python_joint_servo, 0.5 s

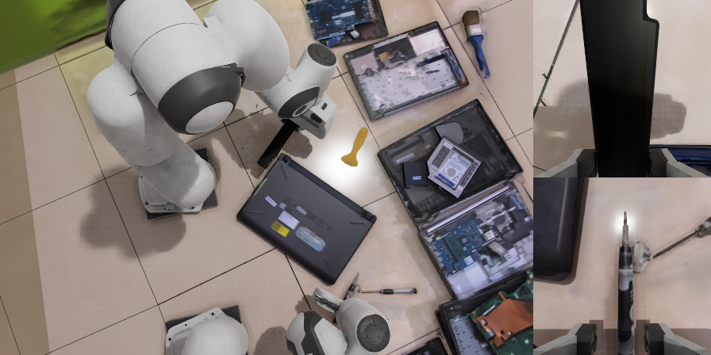R joints -24 17 16 -159 -50 173 36, 343 -209 48, -1 -1 -100, 77 -64 0, 34. L joints 35 7 -17 -158 -10 147 30, 314 316 88, -23 -21 -95, 68 -74 0, 35. Camera 178 21 1123, 3 15 -99, 98 -22 0
right.servo_j([-0.424, 0.298, 0.284, -2.778, -0.877, 3.019, 0.632])
right.gripper.move(0.034)
left.servo_j([0.611, 0.121, -0.295, -2.751, -0.181, 2.569, 0.519])
left.gripper.move(0.035)

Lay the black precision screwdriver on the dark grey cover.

right.servo_j([-0.465, 0.326, 0.307, -2.751, -0.926, 3.015, 0.654])
right.gripper.move(0.037)
left.gripper.move(0.000)
